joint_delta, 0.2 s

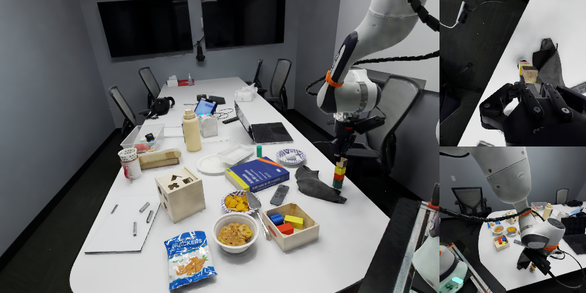R joints -34 22 -10 -134 12 156 -40, 356 -365 138, -1 1 -100, 26 97 1, 29. Camera 91 546 618, 66 -62 -42, -71 -70 -9

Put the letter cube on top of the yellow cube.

R498515504506504515496472
